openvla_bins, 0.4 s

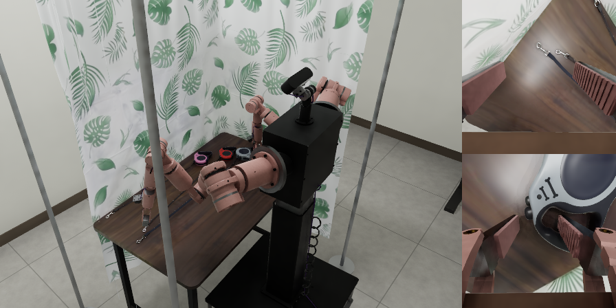R 139 2 2225, 0 82 57, -23 -55 80, 51. L -339 248 1616, -22 69 69, -7 -71 70, 81. Camera 1295, 0 -83 -56

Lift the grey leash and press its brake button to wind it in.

129 131 130 128 128 128 159 128 128 128 128 128 128 255
